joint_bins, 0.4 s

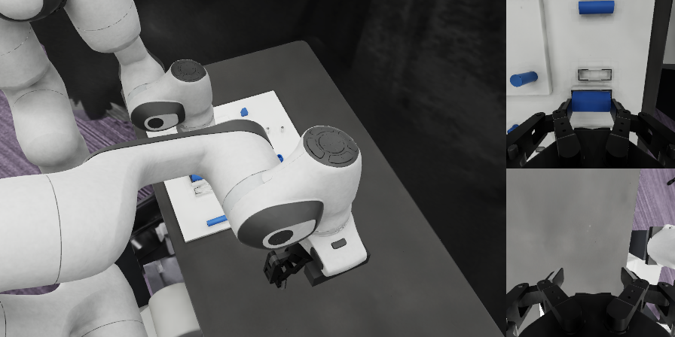R joints 0 -40 0 -154 -1 112 44, 326 -255 307, -3 -2 -100, -100 -2 3, 85. L joints -2 -4 -7 -174 -2 170 42, 294 209 50, 0 0 -100, -100 6 0, 55. Camera 86 -585 1140, 24 54 -80, 91 -41 0

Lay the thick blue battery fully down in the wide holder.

128 128 128 128 128 128 128 255 128 129 128 127 128 129 128 44
